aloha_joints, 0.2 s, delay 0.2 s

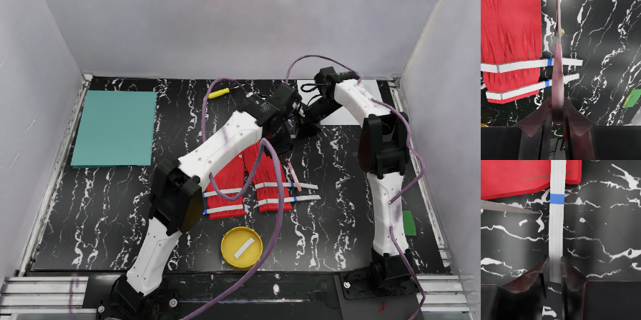R joints 7 139 119 -67 -42 -81, 467 -169 39, -4 66 -75, 100 1 -4, 12. L joints -46 127 125 -64 -1 -58, 326 -88 154, 31 -30 -90, 15 -92 36, 9. Camera -171 92 945, 52 -7 -85, -10 -100 2
[-0.807, 2.211, 2.184, -1.111, -0.014, -1.012, 0.10, 0.128, 2.431, 2.079, -1.170, -0.727, -1.409, 0.13]

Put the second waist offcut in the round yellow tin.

[-0.807, 2.211, 2.184, -1.111, -0.014, -1.012, 0.00, 0.131, 2.390, 2.073, -1.156, -0.717, -1.406, 0.00]
